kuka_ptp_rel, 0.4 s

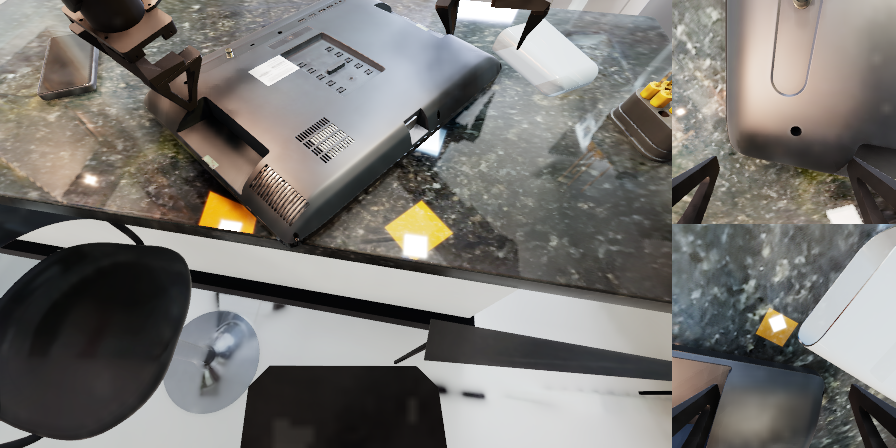R joints -97 17 112 -58 -113 -67 71, 714 -211 45, 5 -21 -98, -47 -87 16, 100. L joints 106 -49 -115 102 95 14 -71, 577 256 59, 16 3 -99, -59 -80 -12, 100. Torso joints 44. Base. Camera 218 24 308, 50 0 -87, 0 -100 0

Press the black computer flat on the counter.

R: PTP_REL {A1 -0.23, A2 -0.42, A3 -0.55, A4 -0.82, A5 -0.19, A6 -0.43, A7 -0.42}
R: GRIP(99.0)
L: PTP_REL {A1 -0.05, A2 0.18, A3 -0.03, A4 -1.86, A5 -0.59, A6 -3.36, A7 0.14}
L: GRIP(99.3)
SET_base({forward 0.0, left 0.0, turn_left -0.05})
